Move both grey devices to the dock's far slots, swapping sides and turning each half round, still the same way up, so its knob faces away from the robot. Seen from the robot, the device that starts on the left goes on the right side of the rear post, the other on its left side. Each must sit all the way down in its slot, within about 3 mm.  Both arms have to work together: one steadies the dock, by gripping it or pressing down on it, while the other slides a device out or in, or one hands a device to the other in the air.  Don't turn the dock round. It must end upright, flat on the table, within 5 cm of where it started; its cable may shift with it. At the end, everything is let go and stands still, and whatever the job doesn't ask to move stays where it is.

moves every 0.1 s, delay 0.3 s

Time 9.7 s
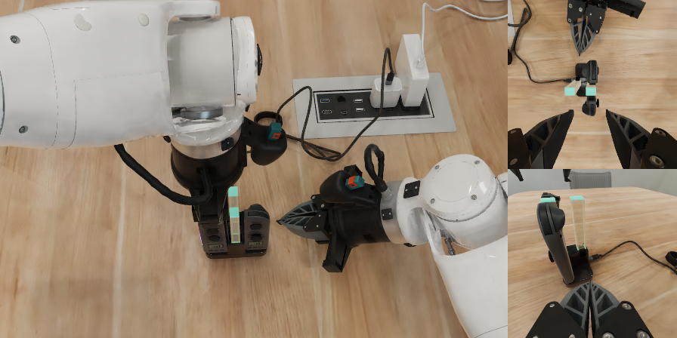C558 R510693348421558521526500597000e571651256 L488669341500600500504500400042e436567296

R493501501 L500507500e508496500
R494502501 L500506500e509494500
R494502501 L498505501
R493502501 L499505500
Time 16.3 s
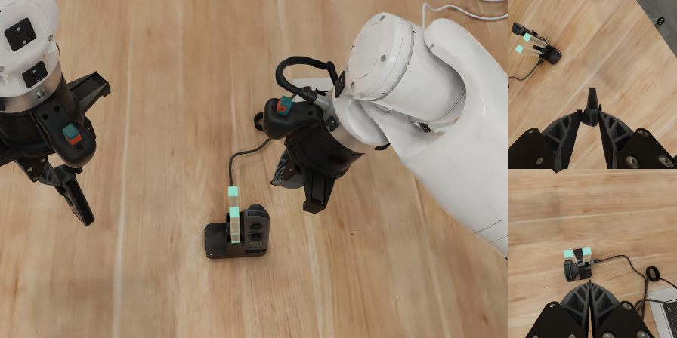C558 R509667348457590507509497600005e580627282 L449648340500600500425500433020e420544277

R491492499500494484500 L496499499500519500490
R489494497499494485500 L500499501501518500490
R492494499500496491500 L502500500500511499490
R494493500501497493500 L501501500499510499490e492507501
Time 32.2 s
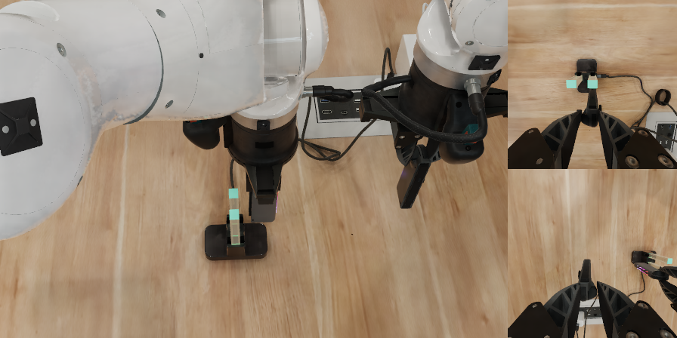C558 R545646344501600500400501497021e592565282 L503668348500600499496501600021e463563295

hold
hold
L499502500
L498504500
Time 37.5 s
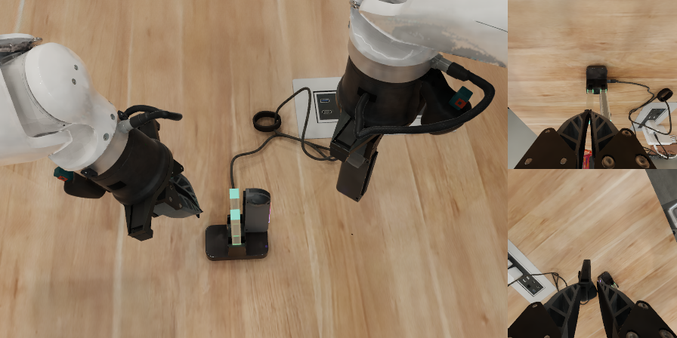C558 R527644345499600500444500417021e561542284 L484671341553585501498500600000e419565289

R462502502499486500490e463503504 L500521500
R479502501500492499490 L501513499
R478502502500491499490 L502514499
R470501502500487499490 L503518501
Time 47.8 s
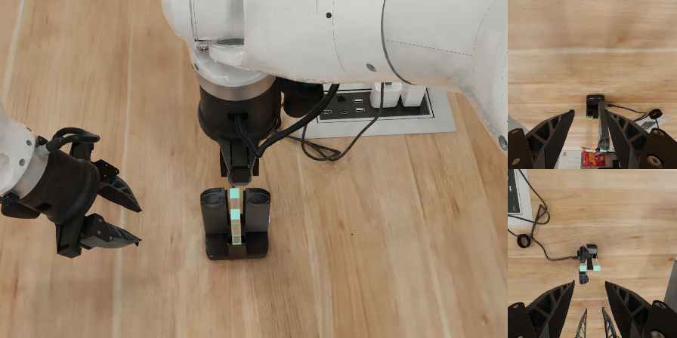C558 R495652345499600501503501400042e542552292 L465678341558582502497500600040e409572286

hold
hold
hold
hold
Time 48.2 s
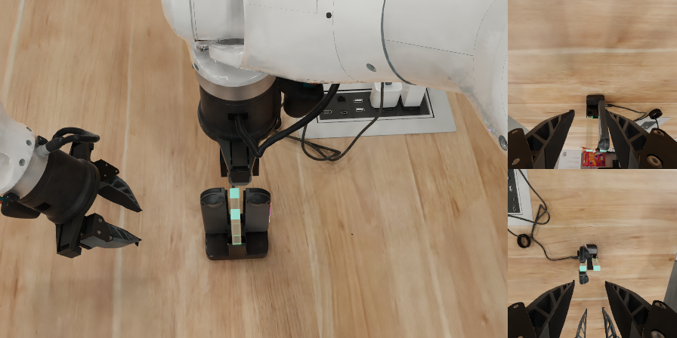C558 R495652345499600501503501400042e542552292 L465678341558582502497500600040e409572286

done
